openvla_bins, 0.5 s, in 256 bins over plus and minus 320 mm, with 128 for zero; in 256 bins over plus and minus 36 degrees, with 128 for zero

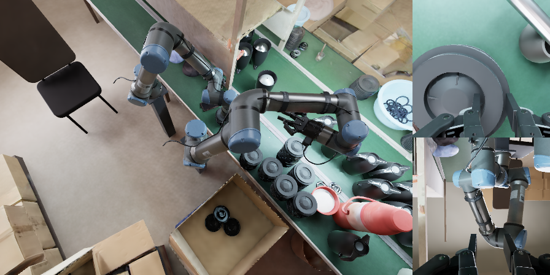R 349 -103 961, -78 -48 40, -60 75 -28, 32. L 131 -120 1414, 0 33 94, 3 94 -33, 30. Camera 1361, 0 -35 -94

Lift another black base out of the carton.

128 128 128 128 128 128 91 128 125 120 128 128 128 89
